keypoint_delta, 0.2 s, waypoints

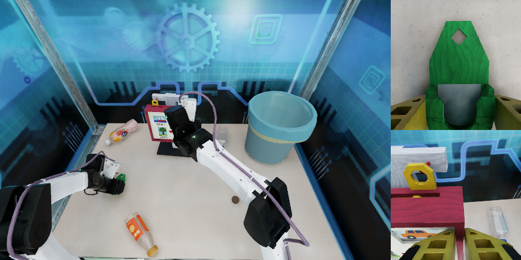R -29 497 543, 8 37 93, 100 0 -9, 7. L -380 789 404, 6 94 35, 98 1 -19, 56. Camera 807, -1 72 69, 100 1 0

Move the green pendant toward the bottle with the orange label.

R500500503506500499493500500 L500500500459500508541500492
